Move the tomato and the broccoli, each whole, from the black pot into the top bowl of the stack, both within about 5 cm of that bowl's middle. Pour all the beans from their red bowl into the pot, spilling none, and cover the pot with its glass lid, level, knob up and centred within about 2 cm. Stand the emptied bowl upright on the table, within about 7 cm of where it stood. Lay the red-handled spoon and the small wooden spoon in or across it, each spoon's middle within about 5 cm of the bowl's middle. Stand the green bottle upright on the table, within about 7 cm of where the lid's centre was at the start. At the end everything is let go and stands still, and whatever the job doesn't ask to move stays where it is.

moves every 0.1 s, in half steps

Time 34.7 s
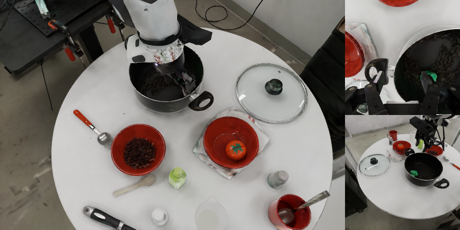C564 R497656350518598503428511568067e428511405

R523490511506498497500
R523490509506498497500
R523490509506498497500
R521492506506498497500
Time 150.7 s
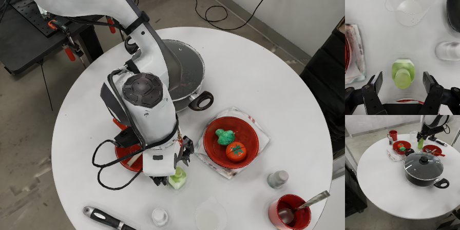C564 R496675291517597483428501431073e424554383

R505510489
R501502490
R499498492
R498496496
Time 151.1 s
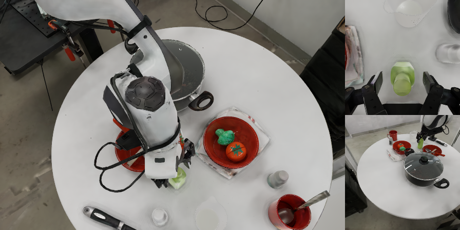C564 R497677290517597483427500431073e424557383

R498496500
hold
R498498504
R498498504
R498498504
R498498504
R498498502
R498498502
R498498502
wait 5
R498498502500500502460
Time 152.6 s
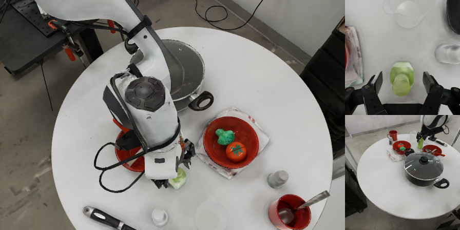C564 R497676290517597483427500431071e424557383

R498498502500500502460
R498498502500500502460
R498498502500500500460
R498498502500500500460
